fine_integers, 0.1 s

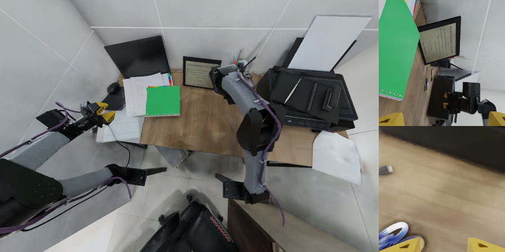R 473 -263 122, 24 -72 -65, -95 -31 0, 26. L 306 390 190, 80 -58 -17, 16 -7 98, 50. Camera 102 -59 628, 33 9 -94, 11 -99 -6
47342,-26317,12158,20075,-14509,9281,2591,30646,38987,18958,15811,8407,6638,4989

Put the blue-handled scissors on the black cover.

47341,-26317,12160,20083,-14492,9274,2987,30644,38965,18965,15813,8391,6635,4948
